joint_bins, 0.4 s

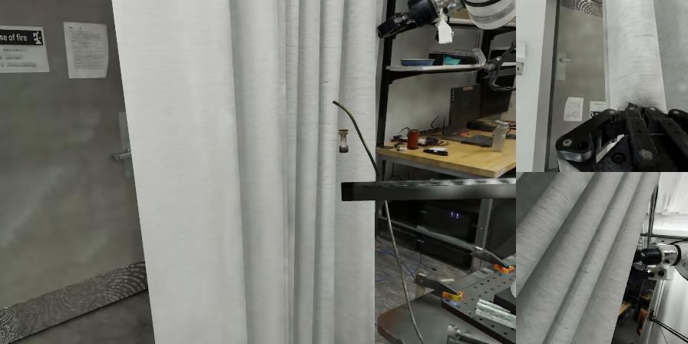R joints 33 -50 -26 -149 15 160 -40, 491 73 579, 74 47 -48, -54 84 0, 6. Camera -302 865 548, 83 -47 -30, -50 -87 0

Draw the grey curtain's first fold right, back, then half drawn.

112 123 123 129 124 122 128 0
